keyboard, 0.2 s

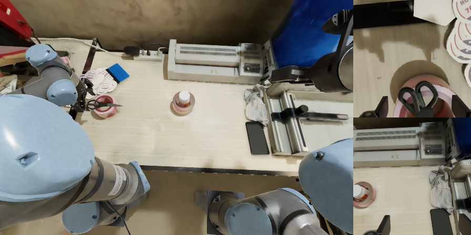R 301 349 250, 2 88 48, 100 2 -7, 88. L -411 681 357, 0 100 0, 12 0 99, 83. Camera 766, 1 92 38, 100 -1 0

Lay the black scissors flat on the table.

L> f3
